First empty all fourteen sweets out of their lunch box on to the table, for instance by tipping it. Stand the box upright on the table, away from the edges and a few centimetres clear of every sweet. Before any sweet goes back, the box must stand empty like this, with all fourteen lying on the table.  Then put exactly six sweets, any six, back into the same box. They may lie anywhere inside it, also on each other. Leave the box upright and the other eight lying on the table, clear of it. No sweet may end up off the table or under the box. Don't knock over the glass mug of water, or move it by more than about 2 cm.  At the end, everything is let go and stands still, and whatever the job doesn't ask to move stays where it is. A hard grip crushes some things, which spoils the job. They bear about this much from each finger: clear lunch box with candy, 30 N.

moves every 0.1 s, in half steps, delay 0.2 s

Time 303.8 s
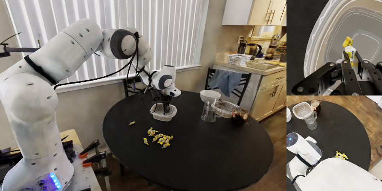C524 R536644475499600500495500600013e465517402

R494468496500494500516
R490438496500486500507
R462404485500474500500
R430380476501462502500
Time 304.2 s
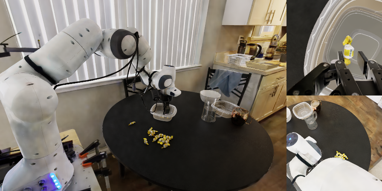C524 R536643476499600500494500600029e464515401

R385400455499456503507
R351428439499454503507
R328466427499454503506
R322492422500454500500
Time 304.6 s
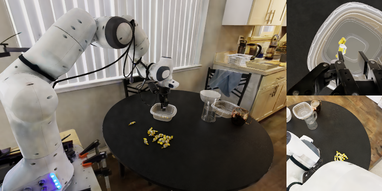C524 R526629475499600499477501597036e460504398

R326518421502456499500
R333530422503456497500
R348540427503458497500
R358544432503458497500
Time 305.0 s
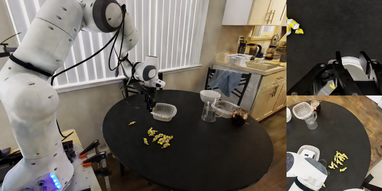C524 R505631469498600498460501592036e453493395

R387534444506466498500
R410524454506472498500
R447520465506480498500
R474520474505486496500
